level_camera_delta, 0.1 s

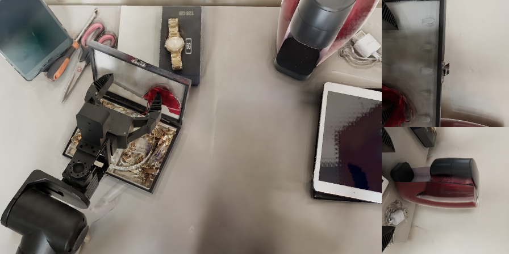R 372 736 218, -32 27 91, 94 -1 34, 94. L -106 852 335, 38 27 89, 92 0 -39, 94. Camera 954, 0 96 27, 100 0 0

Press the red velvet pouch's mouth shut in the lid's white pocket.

L487499507500499500500
